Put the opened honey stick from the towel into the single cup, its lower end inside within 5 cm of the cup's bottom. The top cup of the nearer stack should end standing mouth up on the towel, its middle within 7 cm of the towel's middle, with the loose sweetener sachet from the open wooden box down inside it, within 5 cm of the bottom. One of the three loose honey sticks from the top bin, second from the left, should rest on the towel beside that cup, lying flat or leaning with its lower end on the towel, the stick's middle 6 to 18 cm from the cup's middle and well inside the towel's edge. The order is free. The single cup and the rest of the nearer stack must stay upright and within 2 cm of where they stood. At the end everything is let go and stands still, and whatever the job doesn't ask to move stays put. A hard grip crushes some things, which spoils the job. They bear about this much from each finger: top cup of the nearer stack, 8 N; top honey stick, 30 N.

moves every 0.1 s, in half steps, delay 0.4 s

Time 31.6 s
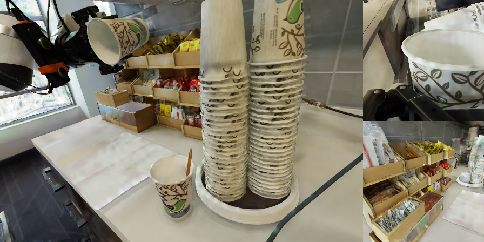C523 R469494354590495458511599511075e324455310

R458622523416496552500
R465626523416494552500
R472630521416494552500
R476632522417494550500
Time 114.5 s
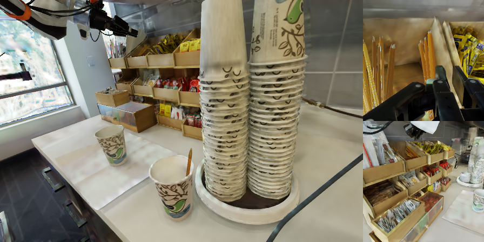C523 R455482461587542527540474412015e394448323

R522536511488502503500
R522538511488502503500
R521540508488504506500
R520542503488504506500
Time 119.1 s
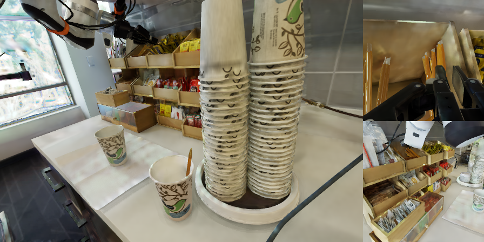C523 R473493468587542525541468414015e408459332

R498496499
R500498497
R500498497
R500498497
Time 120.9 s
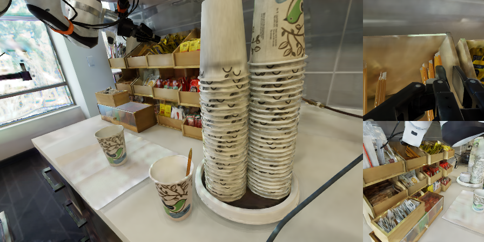C523 R477491469587541525539470413015e409460333

R506512512
R506510509496498502492
R506508509496498502492
R504508508496498502495
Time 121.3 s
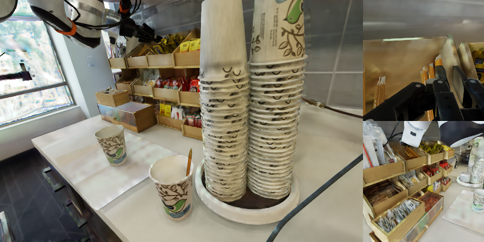C523 R478491470587542525539470413015e410461334

R504508508
R502508507
R504508505
R503508502
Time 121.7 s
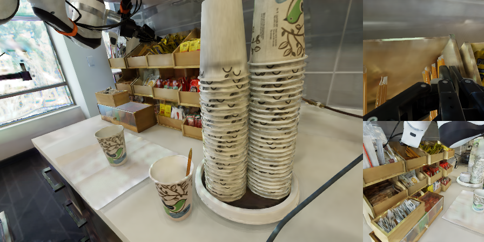C523 R479492470587542525540470413006e410462334

R503506500
R501506498
R501504498
hold
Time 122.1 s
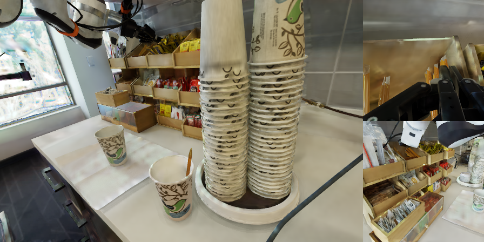C523 R479492471587542526541469414006e410462335

hold
hold
hold
hold
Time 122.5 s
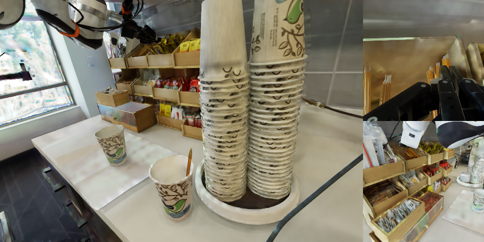C523 R479493472587543526541469414006e411463335

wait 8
R500486497
R498472499
R496458499
R492450501
R486460505
R484474505
R485488504
R485494504
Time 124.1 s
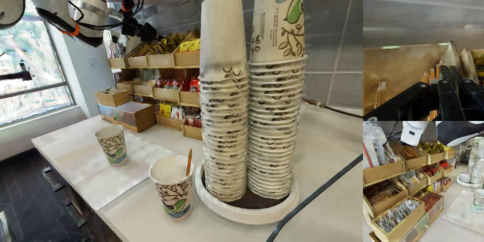C523 R481490471587542525540469414006e411463335

R485496504
R486494502
R490494500
R497494498
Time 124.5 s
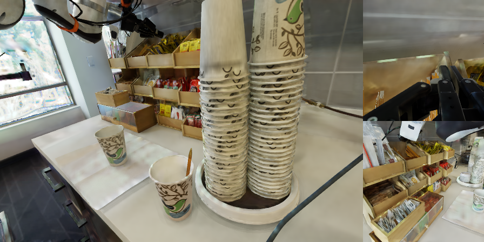C523 R481487471587543525540469414006e410463336

R500496497
R502498497
R502498497
hold
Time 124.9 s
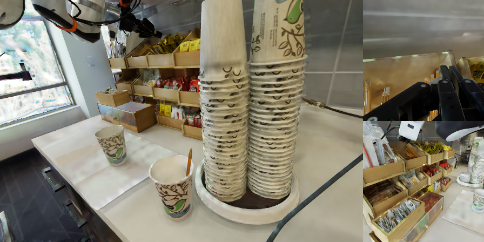C523 R479486472586543526541469414006e410463336

hold
R493512492
R488522489
R484528485
R484526485
R485524484501502498508
R485520484504502498508
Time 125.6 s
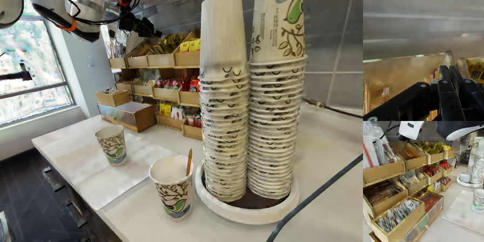C523 R478486472586543526541469414006e410462335

R485520484504502498505
R485520484
R485520484
R483520482
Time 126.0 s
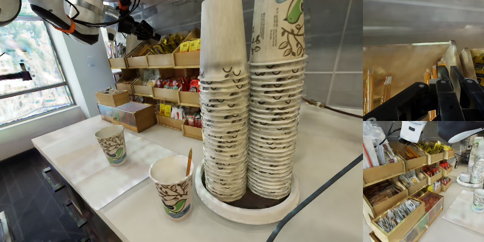C523 R477489471586544525541468415012e409462335

R486516485
R488512489
R490508493
R492506494
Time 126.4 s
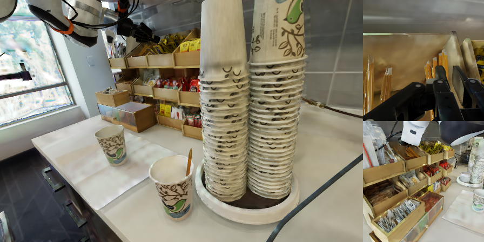C523 R475491470587544525541467415015e409461334

R492504494
R494504495
R494504495
R496502499
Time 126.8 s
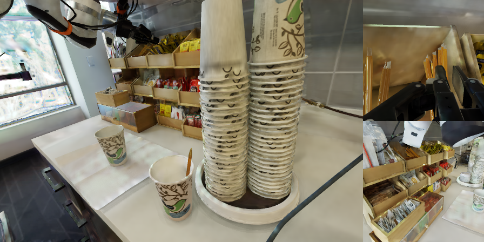C523 R475493469587543524540467415015e408460333

hold
hold
R500498503
R500498503
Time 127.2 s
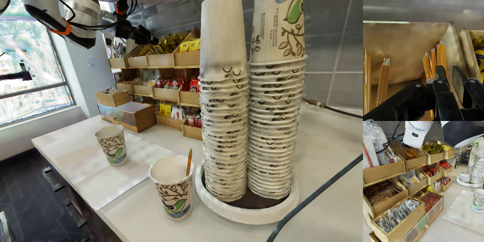C523 R474493468587543524540468414015e408460332

hold
hold
R508500503
R512504504501504498500
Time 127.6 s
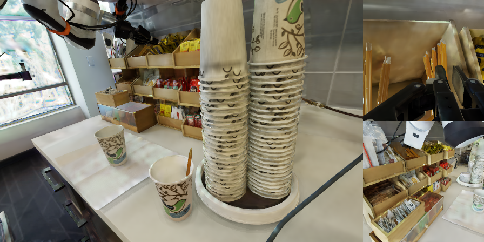C523 R474493468587543525540469414015e408459332

R518506503502506497500
R521508506502506497500
R518510506501506496500
R514510508
R508510509
R504510511
R504508511
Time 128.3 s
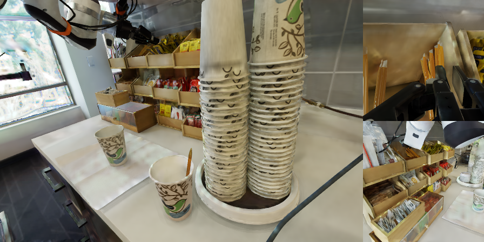C523 R475493467588542525539470413015e408459332

R504508511
R506508509
R506504509
R505504506
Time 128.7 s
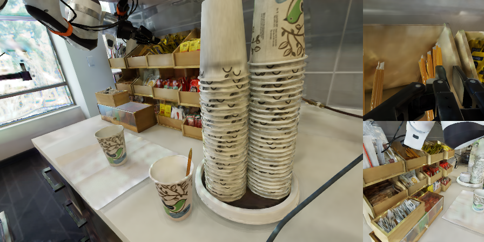C523 R476493467588541524538469413015e408459332

R506502505
R503498502
R502496501
R498494499
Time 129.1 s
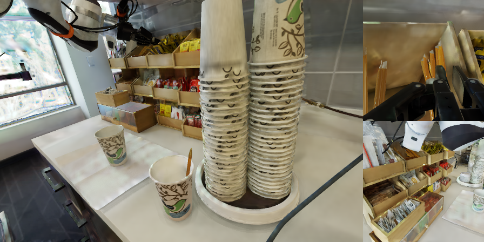C523 R476494468589540523537469412015e409460333

R497496498
R497498498
R498498496
R498498496
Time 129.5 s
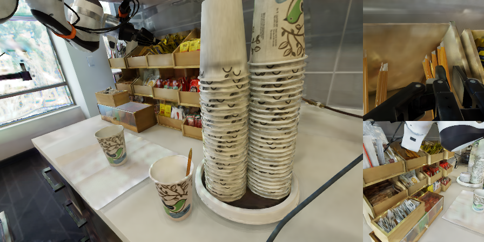C523 R477495469588541523537470412015e409461334

R498498496
R498498496
R498498496
R498498496500500500492
R498498496500500500492
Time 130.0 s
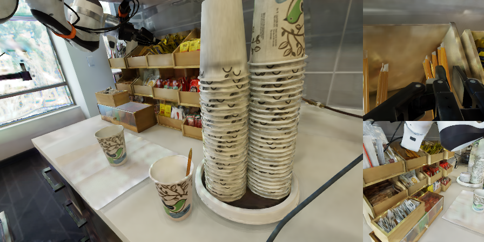C523 R477495469588541523537469412015e409461334

R498498496500500500495
R501498496
R501500496
R501500496
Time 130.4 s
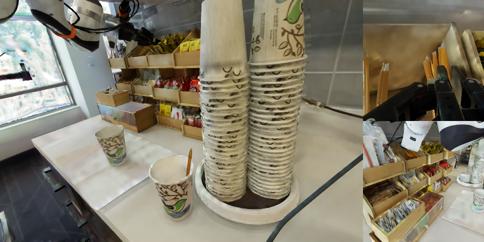C523 R477494469588541523537469412009e409461334

R501502496
hold
hold
R497502498
hold
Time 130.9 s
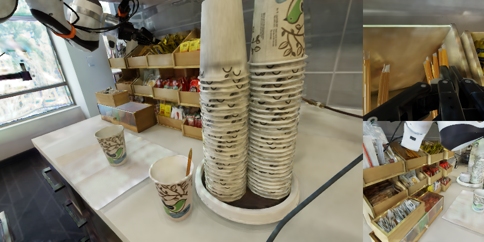C523 R477494469588541523537469412006e409461334

hold
hold
hold
hold
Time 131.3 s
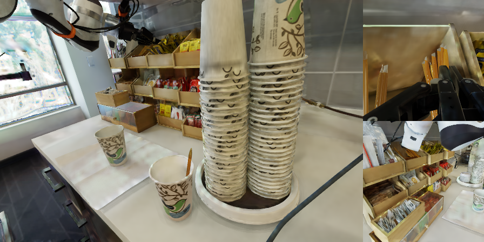C523 R477494468589541523537469412006e409461334

hold
hold
R500496503
R499492504
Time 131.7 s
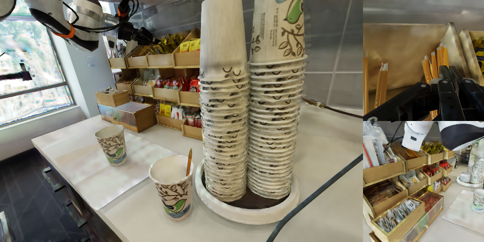C523 R477494468589541523537469412006e409461334

R498488503
R498484503
R499486504
R502490504
R504494505
R504496505
R504496505
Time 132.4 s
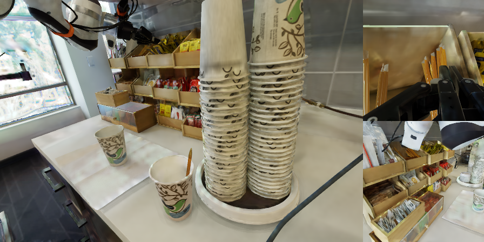C523 R476493468588541523537469412006e409460334

R504496505
R504498505
R502500504
R501502506
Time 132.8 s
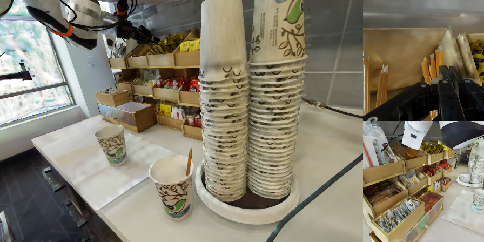C523 R476492468589540523537469412006e408460333

R501504506
R499504504
R499506504
R499506504
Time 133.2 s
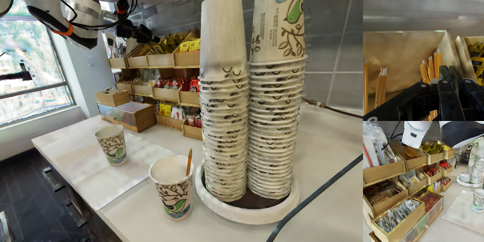C523 R476491468589540523537469412006e408460333

R499504504
hold
hold
hold
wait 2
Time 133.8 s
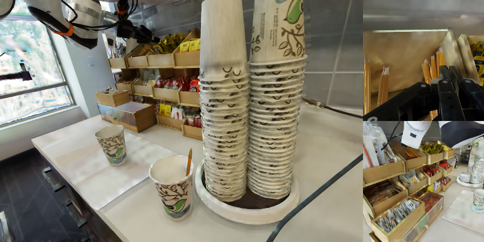C523 R476492469588541523537469412006e409461334

R501498498500500500508
R501498498500500500508
R501500498500500500505
hold
hold
